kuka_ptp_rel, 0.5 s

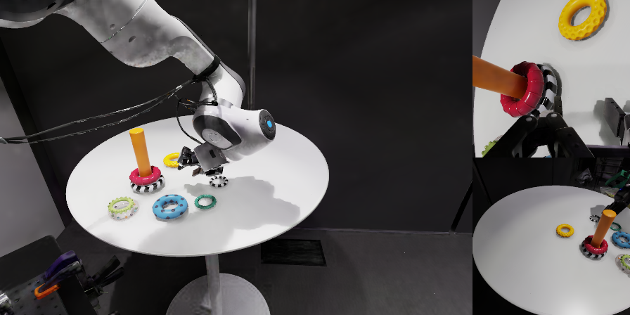R joints 6 35 -12 -108 61 107 89, 563 132 66, -14 77 -62, 70 -36 -62, 48. Camera 170 -488 518, 60 62 -50, 71 -70 -1

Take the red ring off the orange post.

PTP_REL {A1 4.30, A2 -5.97, A3 -1.28, A4 -7.68, A5 -0.14, A6 3.73, A7 19.21}
GRIP(34.0)
